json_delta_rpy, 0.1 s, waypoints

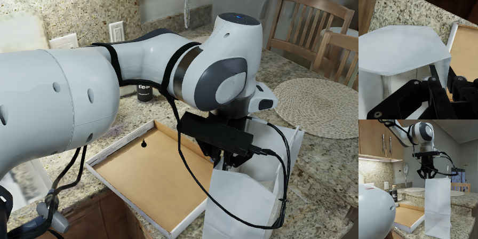R 409 23 313, -2 -1 -100, -31 95 0, 16. Camera -9 -300 867, 52 58 -62, 74 -67 0

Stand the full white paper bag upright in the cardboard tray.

{"arm": {"position": {"x": 2.6, "y": 1.9, "z": -5.4}, "rotation": {"roll": 0.6, "pitch": -1.4, "yaw": -0.1}, "grip": 0.00}}
